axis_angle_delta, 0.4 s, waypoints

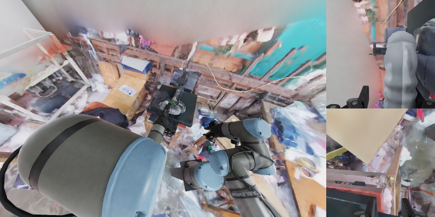R 227 -349 160, 28 10 -95, -86 48 -20, 39. L 393 -110 241, 86 -48 -17, -14 8 -99, 58. Camera 53 5 747, 55 -12 -83, -12 -99 7

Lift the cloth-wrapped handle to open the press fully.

right position: 0.0 0.0 0.0; rotation: -0.73 -0.52 0.45 0.8; gripper: 4.0
left position: 1.4 -1.1 9.2; rotation: 0.49 0.87 -0.01 6.6; gripper: 5.8
